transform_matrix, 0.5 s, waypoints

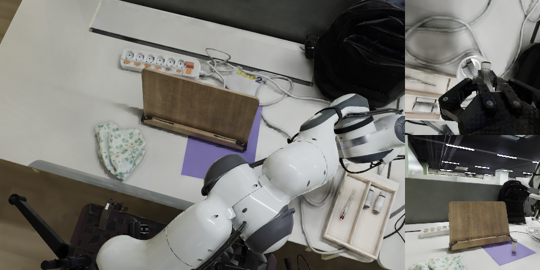R 583 -494 136, 19 10 -98, 97 15 20, 23. Camera 119 -118 1322, 29 8 -96, 26 -97 0
matrix: -0.163 0.969 0.188 0.583 0.984 0.146 0.102 -0.494 0.072 0.202 -0.977 0.136; gripper: 0.023

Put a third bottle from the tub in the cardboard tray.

matrix: -0.270 0.948 0.166 0.521 0.960 0.251 0.127 -0.539 0.079 0.194 -0.978 0.140; gripper: 0.000
